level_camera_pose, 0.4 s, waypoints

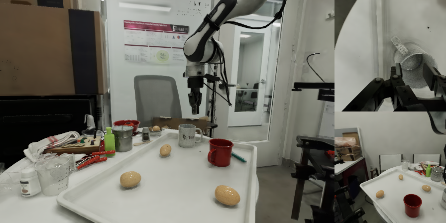R 138 159 850, 4 100 -9, -47 -6 -88, 37. Camera 326, 0 18 98, 100 -1 0
R534540463504600491453494412037

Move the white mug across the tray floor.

R527544469500600500473500404037
